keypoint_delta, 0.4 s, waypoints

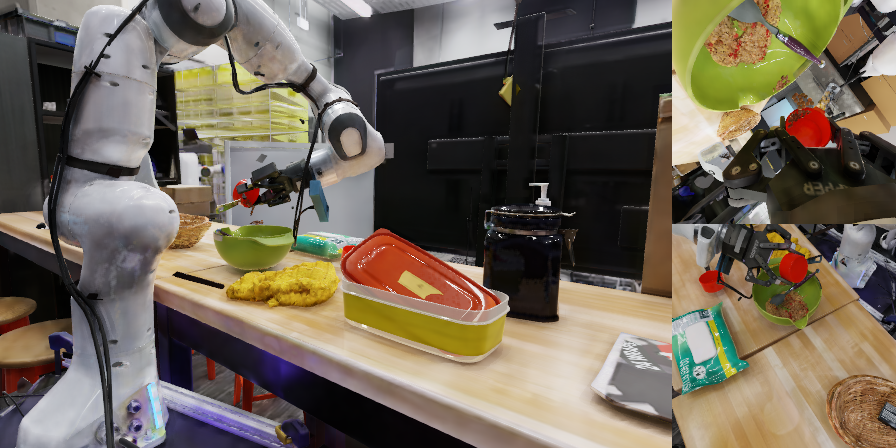R -214 66 968, -94 35 -8, -14 -56 -82, 61. Camera 235, 0 13 99, 100 0 0

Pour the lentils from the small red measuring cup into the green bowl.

R515540490474411481496460542
